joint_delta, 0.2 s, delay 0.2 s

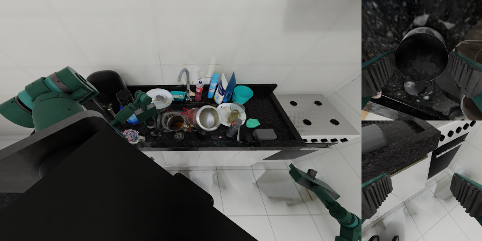R joints -102 79 115 -98 25 43 -12, 562 -455 99, 75 2 -66, 2 -100 -1, 80. L joints 79 79 -100 -87 -9 100 -74, 337 551 50, 0 1 -100, 93 -36 0, 70. Torso joints 186. Base. Head 34 56. Camera 50 45 846, 46 32 -83, 56 -83 -1

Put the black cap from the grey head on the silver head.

L500499499526501470505495 B500500500
